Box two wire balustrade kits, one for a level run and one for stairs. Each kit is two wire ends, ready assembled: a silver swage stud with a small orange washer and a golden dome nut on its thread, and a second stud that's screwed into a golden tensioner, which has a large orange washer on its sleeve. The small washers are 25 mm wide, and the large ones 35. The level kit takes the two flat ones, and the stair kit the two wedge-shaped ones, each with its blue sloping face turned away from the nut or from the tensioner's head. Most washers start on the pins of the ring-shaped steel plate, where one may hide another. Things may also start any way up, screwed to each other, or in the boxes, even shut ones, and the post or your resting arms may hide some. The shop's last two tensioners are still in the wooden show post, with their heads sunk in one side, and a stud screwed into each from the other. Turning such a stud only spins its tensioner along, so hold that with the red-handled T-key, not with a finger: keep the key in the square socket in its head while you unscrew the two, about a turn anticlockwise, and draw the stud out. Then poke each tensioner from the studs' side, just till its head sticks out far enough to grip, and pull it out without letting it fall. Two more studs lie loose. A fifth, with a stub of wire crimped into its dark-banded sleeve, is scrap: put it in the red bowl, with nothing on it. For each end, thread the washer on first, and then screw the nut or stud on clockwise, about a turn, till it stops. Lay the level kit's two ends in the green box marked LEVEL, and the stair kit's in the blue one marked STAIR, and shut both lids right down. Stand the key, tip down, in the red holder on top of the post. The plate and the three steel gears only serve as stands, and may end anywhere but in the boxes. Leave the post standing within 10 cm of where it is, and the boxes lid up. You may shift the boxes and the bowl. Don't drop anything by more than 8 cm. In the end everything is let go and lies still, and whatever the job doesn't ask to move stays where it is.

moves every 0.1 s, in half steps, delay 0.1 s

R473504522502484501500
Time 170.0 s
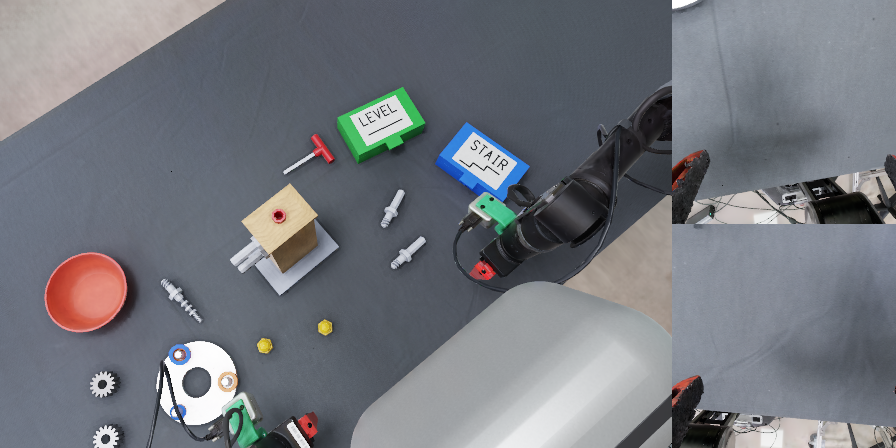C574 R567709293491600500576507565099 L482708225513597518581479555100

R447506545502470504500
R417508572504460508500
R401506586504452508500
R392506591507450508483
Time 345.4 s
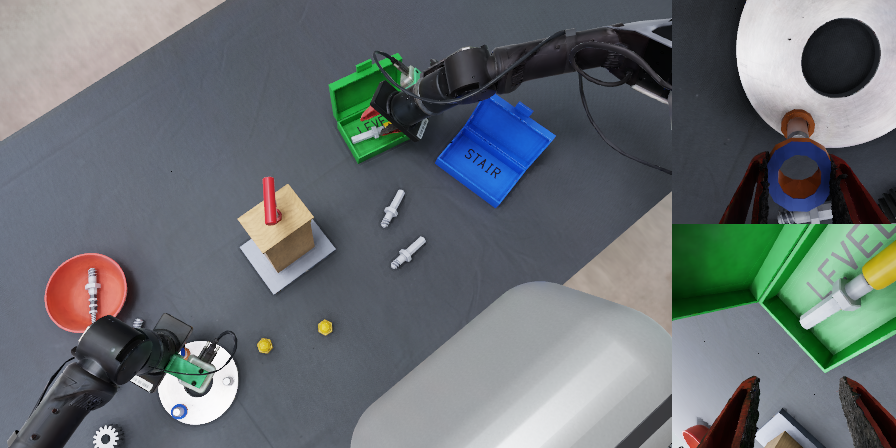C574 R515710352444582510576556469040 L434720257500600501452501412034

R491504453540444543500
R490508454541446542500
R485508448547446541500
R477508445548448542500
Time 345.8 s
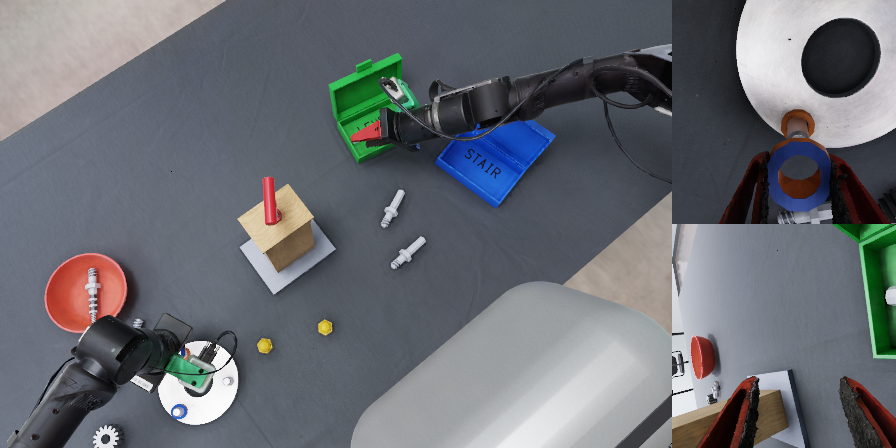C574 R510707342417556502555581521040 L434720257500600501452501412034

R477510445551448542500
R474508445551450545500
R471506442553450546500
R470506444555452547500
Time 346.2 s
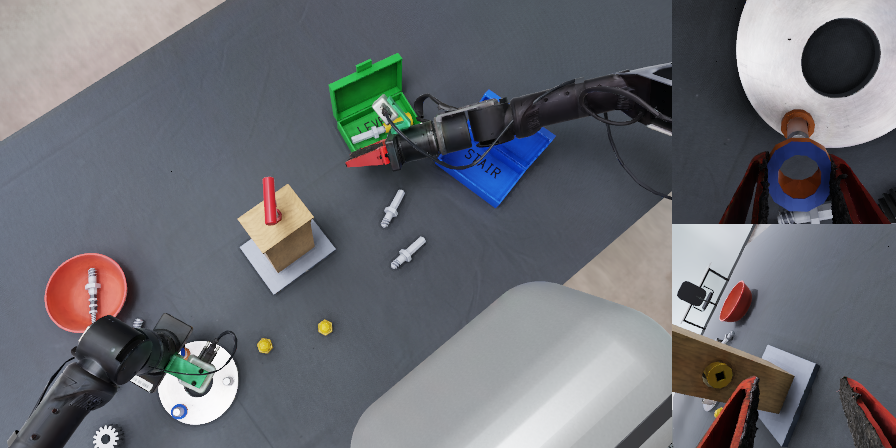C574 R505705332405525482505571570040 L434720257500600501452501412034

R467504444557452547500
R464502445557452547500
R460498447558452549500
R459494448558452549500
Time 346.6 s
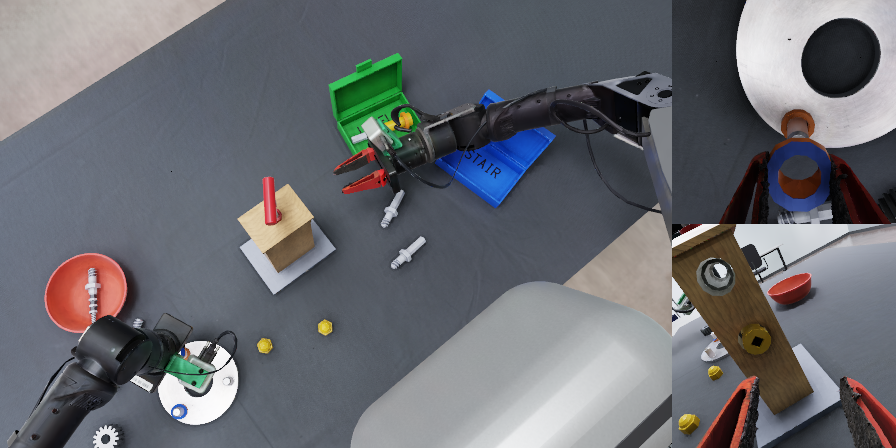C574 R501705323409507460464535587040 L434720257500600501452501412034

R459494458542464537500
R462492468528474526500
R470494477515488514500
R473496482504496505500
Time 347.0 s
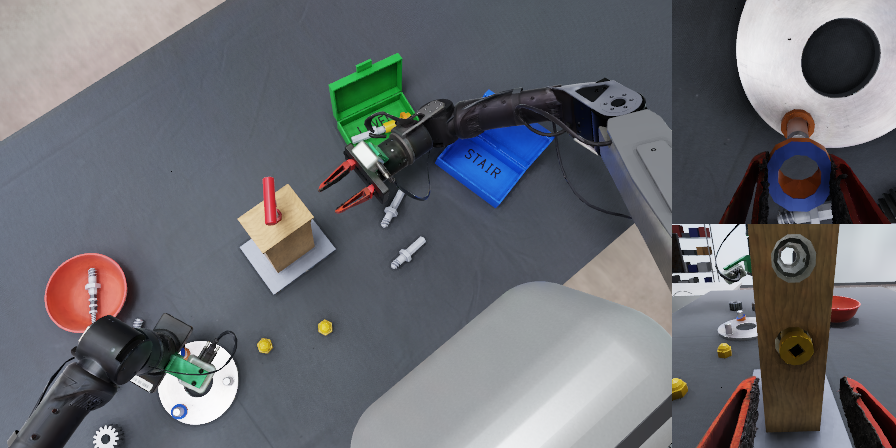C574 R496705315420500441441501580040 L434720257500600501452501412034

R485498491
R491500498
R496500502
R498500503
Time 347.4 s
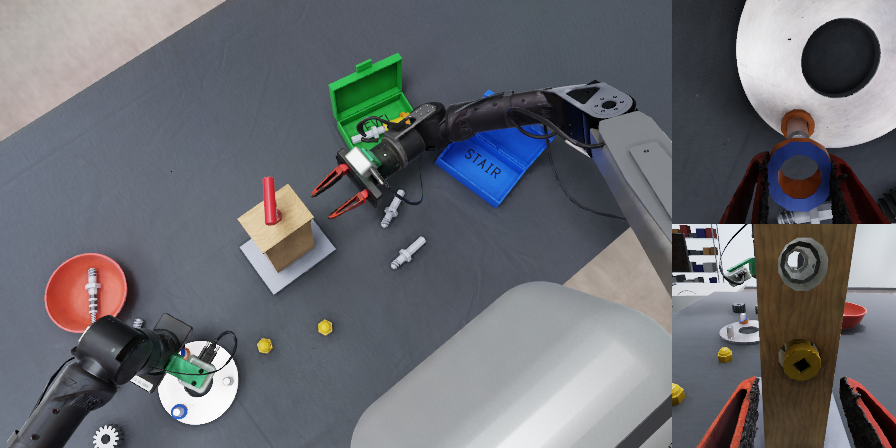C574 R494704313421499439439500579040 L434720257500600501452501412034

R498500503
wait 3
R480504490511502506500
R463510479519504512500
R462502474511500509500
R469496474
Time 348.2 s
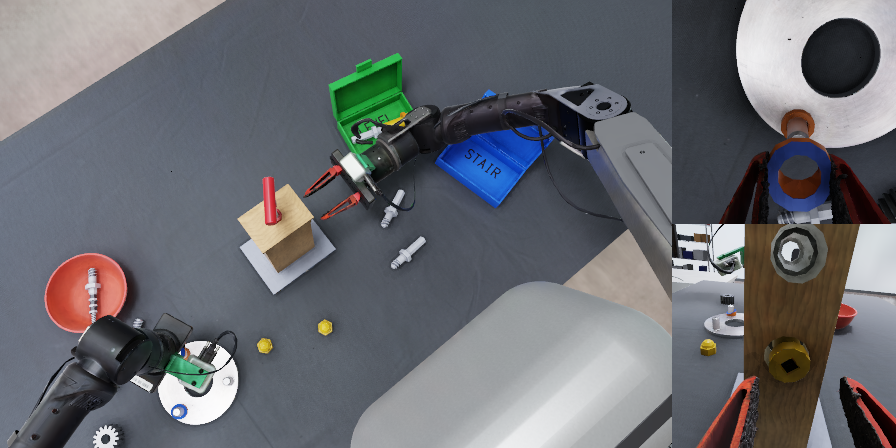C574 R490705313419501441442490581040 L434720257500600501452501412034

R485496483
R493498492
hold
hold
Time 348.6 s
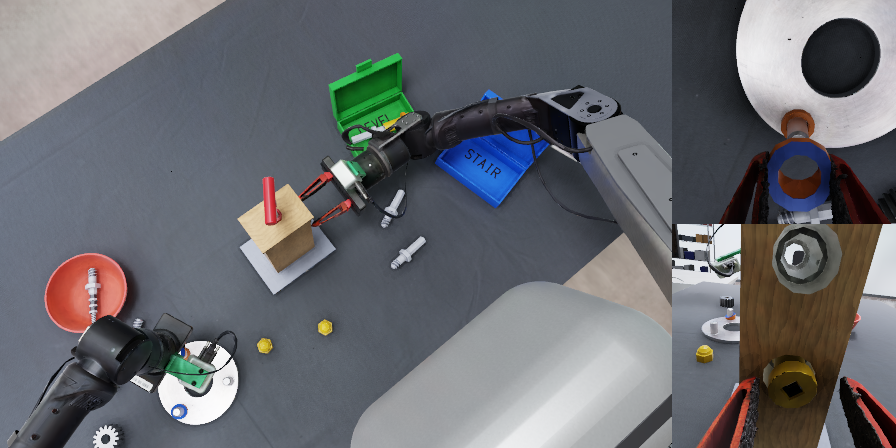C574 R487705310419501441441489580040 L434720257500600501452501412034

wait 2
R504502495
R506506492
R505506494
R502504497
R503502500500502500468
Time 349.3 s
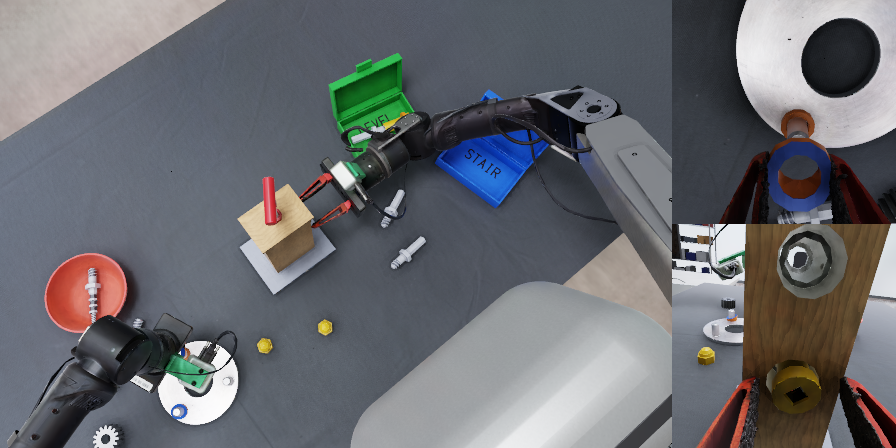C574 R487705310420500441441489580040 L434720257500600501452501412034

R503502500500502500468
R503504500500500500480
R500504500500500500484
R501502498500500500484
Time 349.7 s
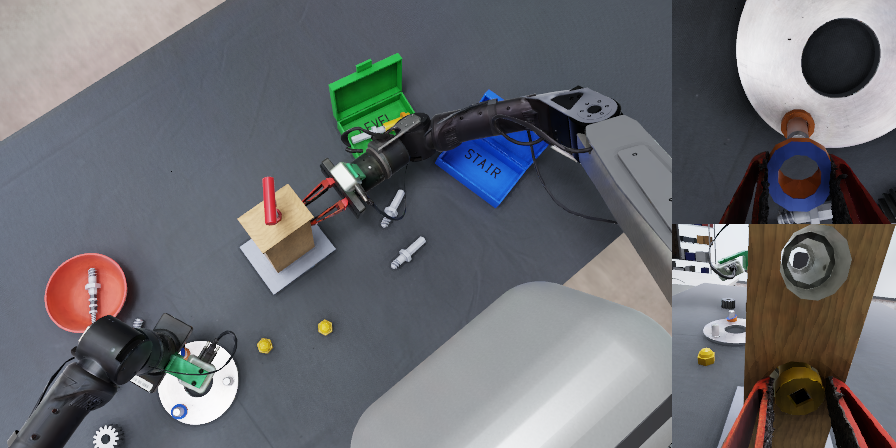C574 R487705309419500441441489580025 L434720257500600501452501412033

R503502500500500500484
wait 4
R510502507
R519502515
R535502524
R546502533
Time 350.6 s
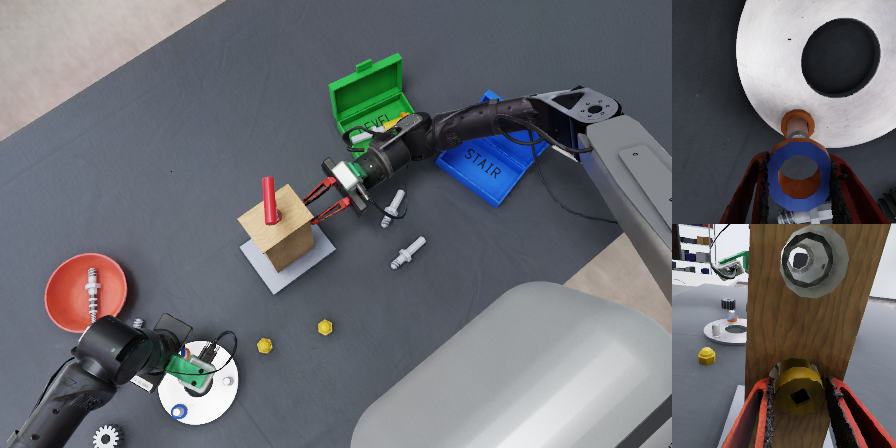C574 R488705310420500441441489580025 L434720257500600501452501412033

R553500536
R553502536
R531500529
R513500515
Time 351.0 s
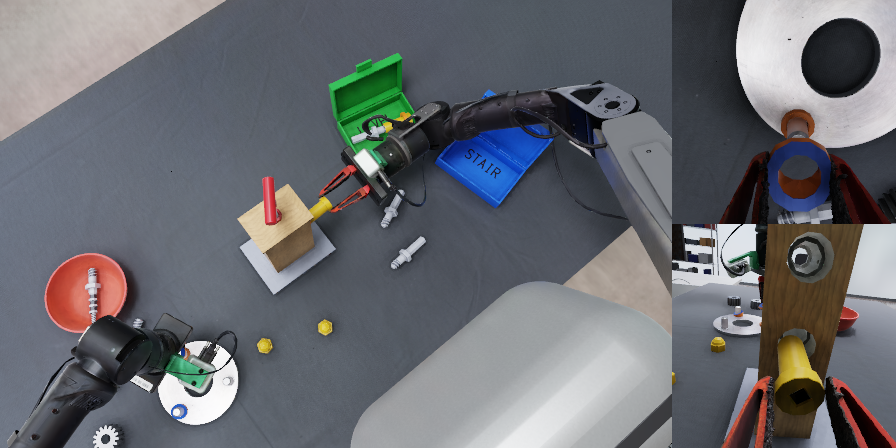C574 R497705316420500440441489580025 L434720257500600501452501412033

R502496507
R500494503
R499494502
R499496502
hold
R519494482490500493490 L510486500502480491490
R539490462481498488490 L518472499502460484490
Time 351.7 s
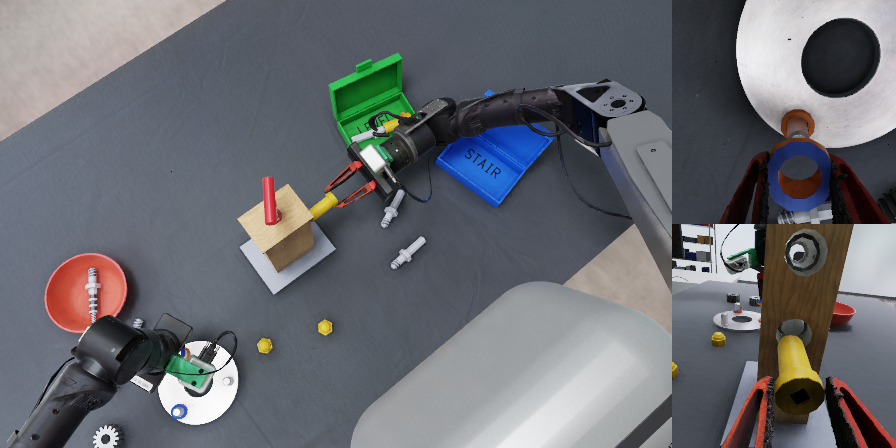C574 R498705317420500441441491580025 L435720257501600500454501411033

R543490440474498485490 L526466499499432474490
R538498434472500481490 L532468497497414468490
R516496414469498478490 L535474494491408463490
R498496400466496479490 L533474493486410462490
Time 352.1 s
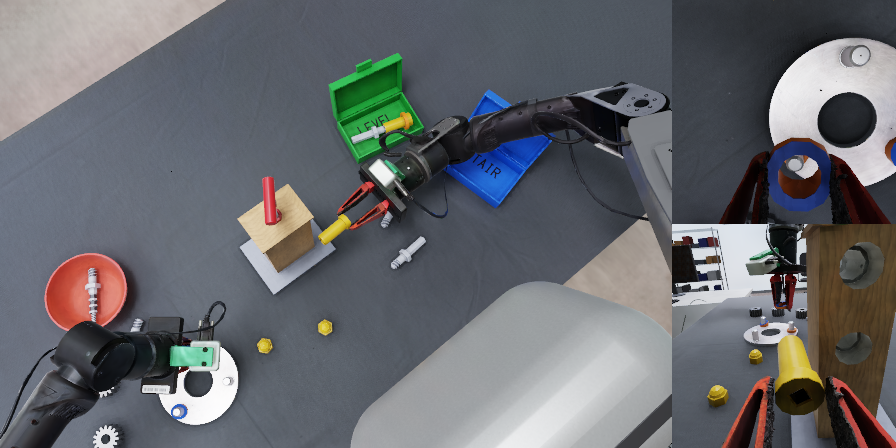C574 R504703305421499439440511579025 L442714256520598503505502400033

R473494384458496476490 L535476494480410460490
R453494368452496473490 L535478494476410459490
R440490358449494474490 L533480493472414458490
R435490354449492474490 L535482491467416457490
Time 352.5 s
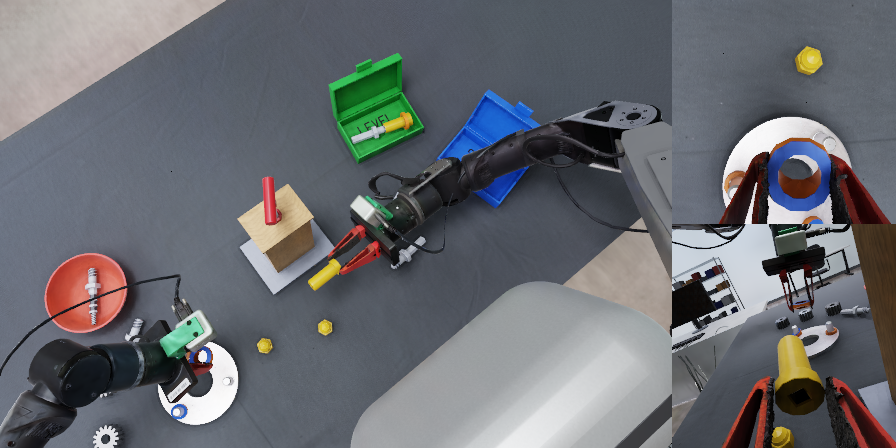C574 R498702285420496440444543571025 L450709255544589509562478424033

R440490371457492477490 L537484491461418455490
R451488387462492481490 L539484489460420454490
R471492432477494490490 L539484489457424452490
R489496469491498498490 L535484487452426451490
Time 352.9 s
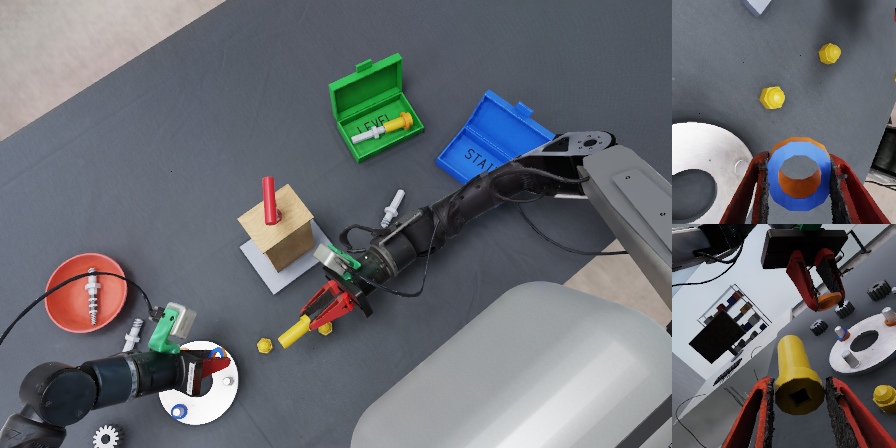C574 R488701264422491438450568553025 L457704254563576518578440480033

R497500490 L539486489446428449490
L537486491445432447490
L540486490441436445490
L540488490440438444490
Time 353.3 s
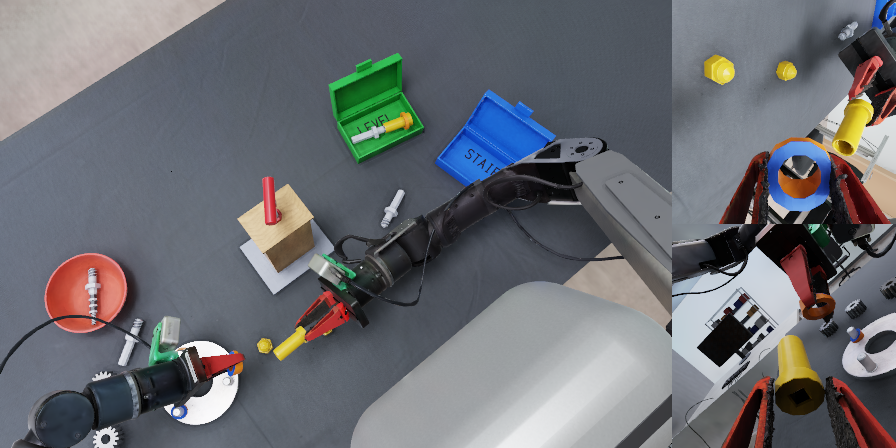C574 R487700261422490438450570551025 L465700252576559528545421542034

L536494492448452453490
L532498494458464460490
L527504501477480477490
L525510504493494492490
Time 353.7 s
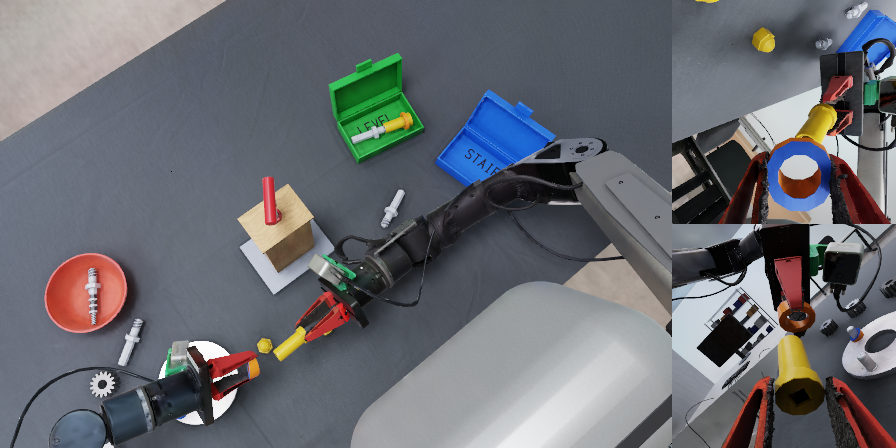C574 R487700261422490438450570551025 L472698251582545536503434575034

L515508504
L509504502
L504502501
L504504501
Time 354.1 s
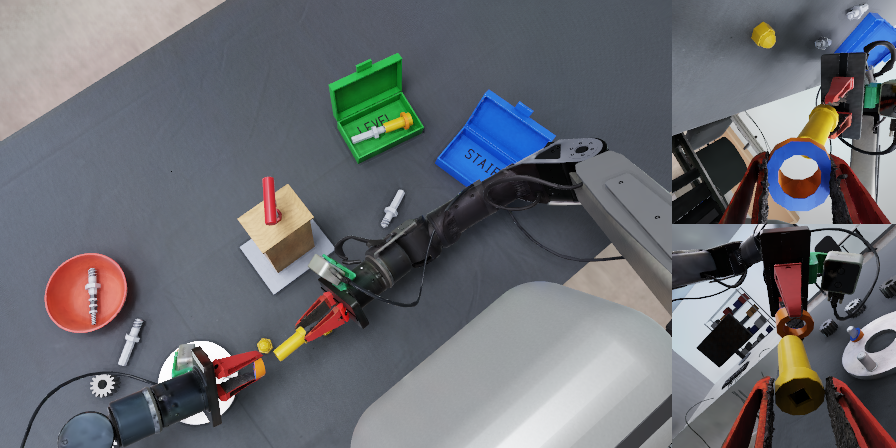C574 R487700261422490438450570551025 L474699251582544537500435576034

L504504501
L502504501
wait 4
L514496508499498504490
L526492515497496508490
L524488511
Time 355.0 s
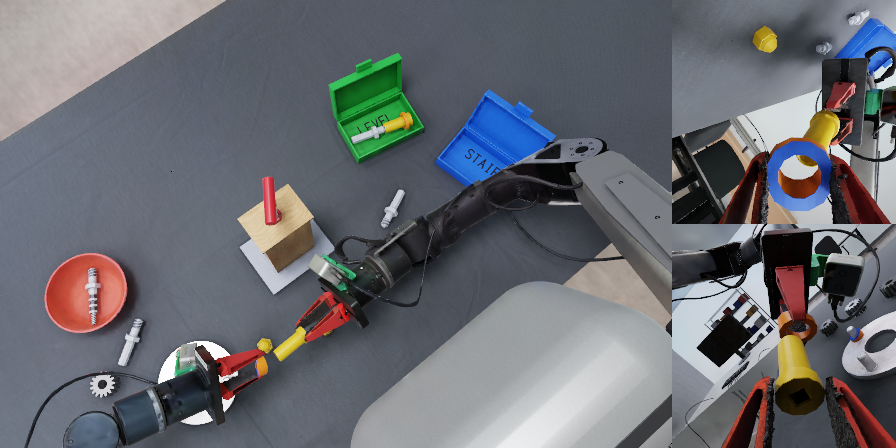C574 R487700261422490438450570551025 L475699252581546537500437578034

L508490506
L502498504
L505500504
L504500501
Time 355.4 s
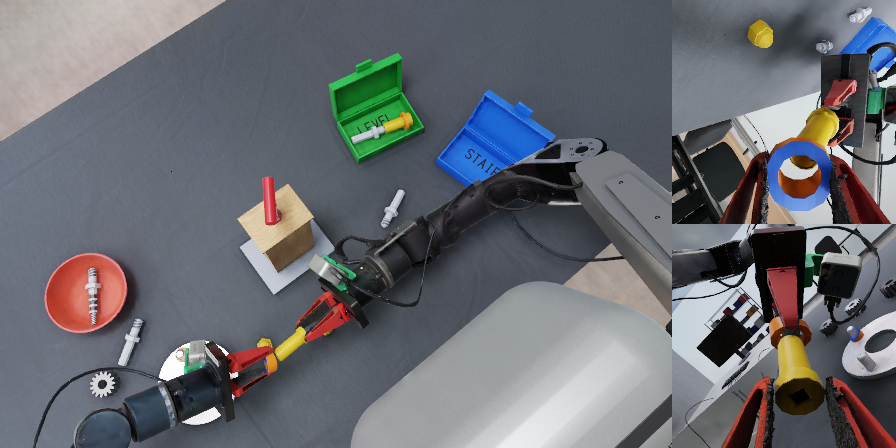C574 R487700261422490438450570551025 L478699253580547537501437578034

hold
hold
hold
L503498502
L505498504
